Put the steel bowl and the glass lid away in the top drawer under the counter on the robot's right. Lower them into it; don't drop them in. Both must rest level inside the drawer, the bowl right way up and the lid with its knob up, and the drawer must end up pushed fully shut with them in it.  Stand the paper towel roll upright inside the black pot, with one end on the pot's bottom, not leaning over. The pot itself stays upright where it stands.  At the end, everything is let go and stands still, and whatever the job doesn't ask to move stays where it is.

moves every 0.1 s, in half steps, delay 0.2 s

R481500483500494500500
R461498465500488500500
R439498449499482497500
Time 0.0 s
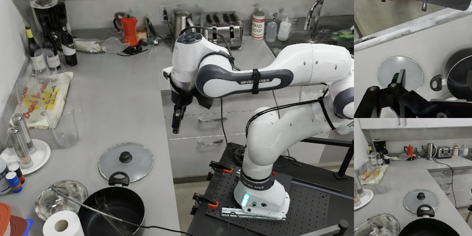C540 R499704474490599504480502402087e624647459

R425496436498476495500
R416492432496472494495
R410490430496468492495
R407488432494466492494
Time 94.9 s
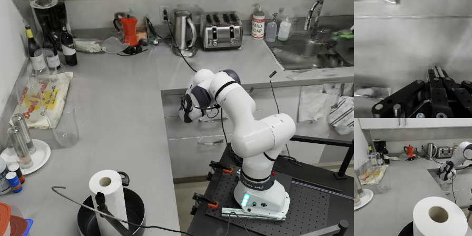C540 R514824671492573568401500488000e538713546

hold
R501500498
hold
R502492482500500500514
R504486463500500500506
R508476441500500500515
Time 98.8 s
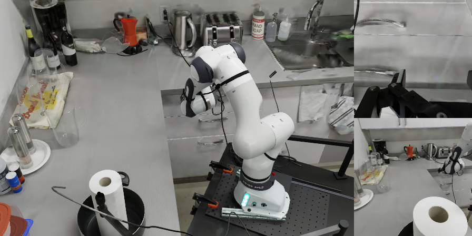C540 R518803643493581558401501487087e536675535

hold
hold
hold
hold
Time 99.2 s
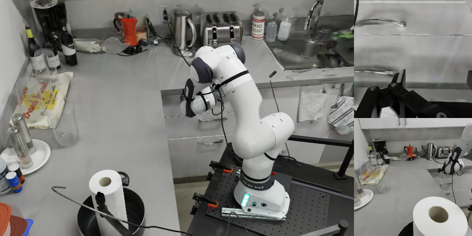C540 R517803644493581558401501488087e536675536

hold
hold
hold
hold
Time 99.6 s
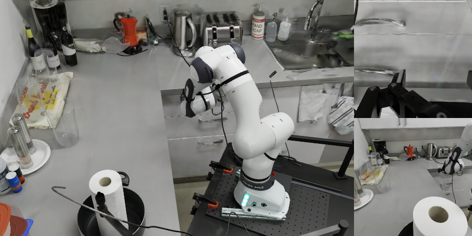C540 R517803644493581559401500488087e536675536

hold
hold
hold
hold
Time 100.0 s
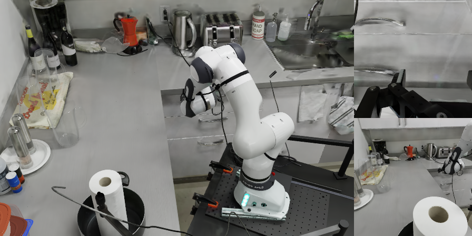C540 R517803644493581559401500488087e536675536

hold
hold
hold
hold
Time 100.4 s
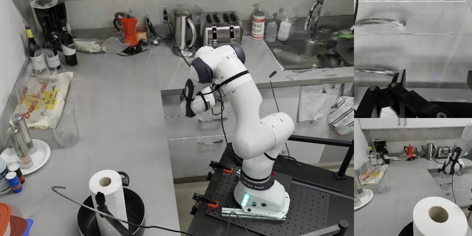C540 R517803644493581559401500488087e536675536

done
